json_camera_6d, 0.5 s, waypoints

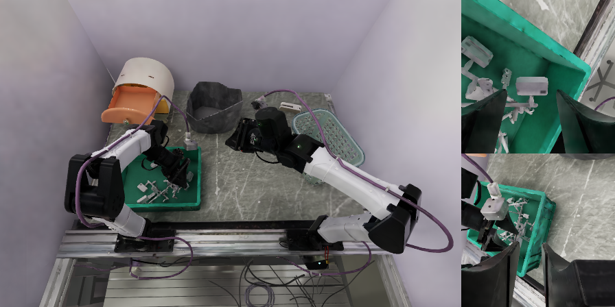R 6 -39 711, -62 -28 73, 75 4 66, 29. L -181 101 812, 61 53 59, 48 35 -80, 62. Camera 852, 4 -51 -86
{"right": {"position": [0.006, -0.039, 0.711], "rotation": [0.215, -0.959, -0.185, 0.754, 0.042, 0.655], "gripper": 0.029}, "left": {"position": [-0.181, 0.101, 0.812], "rotation": [0.631, -0.775, 0.044, 0.484, 0.348, -0.803], "gripper": 0.062}}

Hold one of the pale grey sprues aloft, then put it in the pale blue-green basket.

{"right": {"position": [0.006, -0.039, 0.712], "rotation": [0.215, -0.959, -0.185, 0.755, 0.042, 0.655], "gripper": 0.030}, "left": {"position": [-0.167, 0.111, 0.824], "rotation": [0.622, -0.782, 0.050, 0.494, 0.342, -0.799], "gripper": 0.062}}
